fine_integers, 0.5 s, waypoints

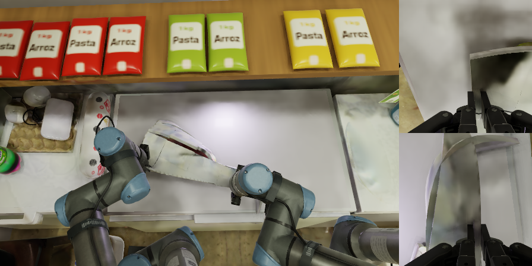R 290 9 141, 14 8 -99, -98 16 -12, 9. L 336 319 157, 5 -11 -99, 99 -14 6, 9. Camera 78 93 1122, 38 5 -92, 6 -100 -3
29022,917,14054,-19446,22638,-449,923,33589,31937,15700,22940,19763,-482,913

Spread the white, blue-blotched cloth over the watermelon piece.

28664,955,13439,-19457,22626,-460,0,33214,32110,15120,22926,19781,-489,15
